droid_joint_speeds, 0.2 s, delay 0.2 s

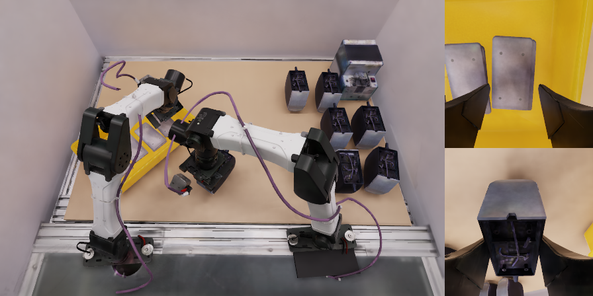R joints 59 113 100 -76 -7 -80, 201 9 117, -12 7 -99, 65 76 -2, 62. L joints -23 125 98 -46 -31 -60, 453 184 46, 42 39 -82, 67 -74 -1, 68. Camera -117 -5 842, 47 -2 -88, -6 -100 -1

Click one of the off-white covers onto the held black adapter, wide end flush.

[0.01, -0.02, -0.02, 0.02, -0.01, -0.01, 0.54, 0.00, 0.00, -0.01, 0.01, 0.00, 0.00, 0.22]
